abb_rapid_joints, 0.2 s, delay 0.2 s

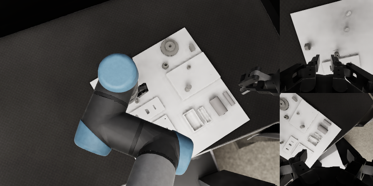R joints -203 -116 117 -89 -90 17, 328 -244 299, -2 1 -100, -64 -76 0, 85. L joints -220 -78 118 -131 -90 -39, 461 39 83, 0 0 -100, -1 -100 0, 25. Camera 317 44 833, 19 -7 -98, -32 -95 0
T_ROB_R: MoveAbsJ [-203.2,-116.0,116.6,-89.0,-90.0,17.1], vmax, fine, tool0;
T_ROB_R: g_MoveTo 84.9;
T_ROB_L: MoveAbsJ [-219.9,-77.6,118.2,-130.6,-90.1,-39.3], vmax, fine, tool0;
T_ROB_L: g_MoveTo 25.3;

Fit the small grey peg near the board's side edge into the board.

T_ROB_L: MoveAbsJ [-218.0,-79.1,117.4,-128.4,-90.2,-50.2], vmax, fine, tool0;
T_ROB_L: g_MoveTo 25.0;
